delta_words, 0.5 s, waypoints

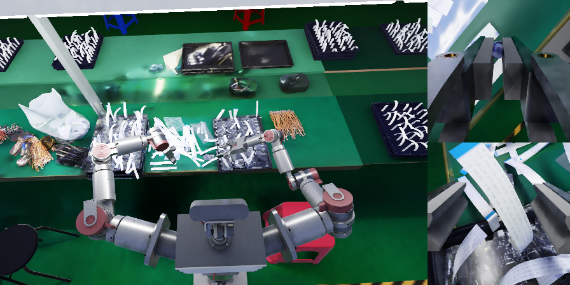R 9 1239 698, -72 68 13, 24 6 97, 54. L -277 1282 661, 8 99 7, 64 0 -77, 7. Camera 1344, -2 85 52, 100 2 0

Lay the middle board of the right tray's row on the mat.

R right 125 down 49 near 21 tipnear 6 ccw 7 open 1 L right 0 tipaway 0 close 7
